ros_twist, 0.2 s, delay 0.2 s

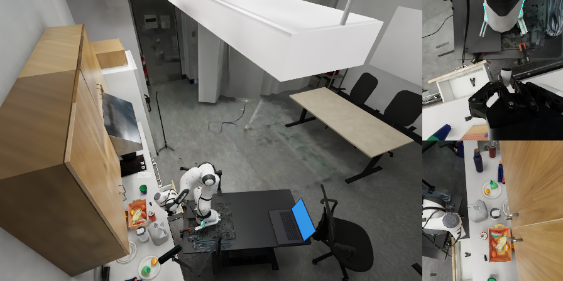R 278 4 153, -27 -10 -96, 2 99 -11, 27. Camera -3 1060 2001, -6 -74 -67, -100 8 0

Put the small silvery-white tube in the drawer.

twist: {linear: {x: 0.044, y: -0.136, z: -0.030}, angular: {x: 0.09, y: -0.02, z: 0.08}}
gripper: {position: 0.000}
